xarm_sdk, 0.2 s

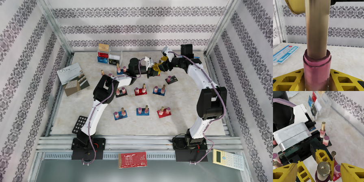R 450 -139 225, 45 74 -50, 86 -51 2, 51. L 458 -142 148, 9 -100 0, -100 -9 1, 24. Camera -174 0 957, 50 1 -87, 0 -100 -2
right.set_servo_cartesian([449.6, -138.6, 224.5, 177.6, -60.2, 61.3])
right.set_gripper_position(470)
left.set_servo_cartesian([458.0, -142.3, 148.0, 77.9, -89.4, 17.1])
left.set_gripper_position(219)

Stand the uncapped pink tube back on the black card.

right.set_servo_cartesian([455.6, -138.2, 212.6, 179.3, -59.6, 59.2])
right.set_gripper_position(458)
left.set_servo_cartesian([458.1, -142.3, 148.2, 71.6, -89.5, 23.5])
left.set_gripper_position(0)
